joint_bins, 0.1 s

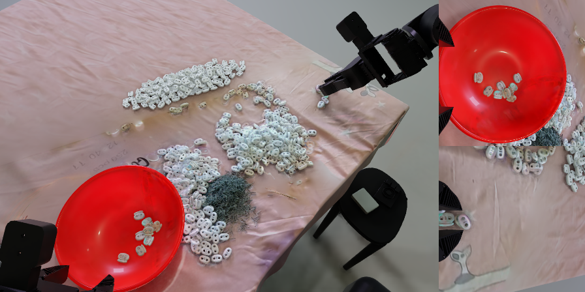R joints -49 -75 62 -109 -109 37 -39, 482 -359 37, 53 0 -85, -1 -100 0, 24. L joints -111 73 -115 -97 53 37 -47, 504 352 134, 26 -43 -87, -85 -52 1, 70. Camera 265 279 722, 37 -38 -85, -73 -69 -1

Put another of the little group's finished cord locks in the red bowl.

129 130 128 130 130 127 128 62 128 128 128 128 128 128 128 189
